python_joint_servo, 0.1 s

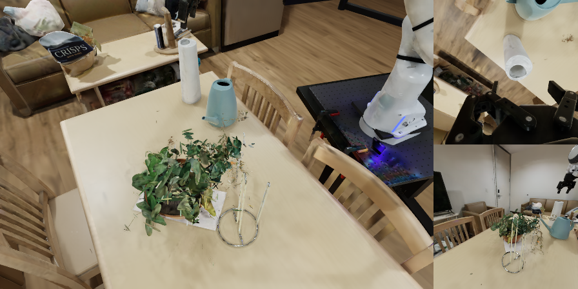R joints -15 35 -21 -74 13 119 -8, 668 -393 356, 17 -11 -98, 50 86 -1, 88. Camera 783 587 816, -14 -63 -76, -97 22 -1
arm.servo_j([-0.269, 0.611, -0.366, -1.287, 0.231, 2.073, -0.139])
arm.gripper.move(0.088)

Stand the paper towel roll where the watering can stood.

arm.servo_j([-0.268, 0.632, -0.372, -1.257, 0.228, 2.064, -0.125])
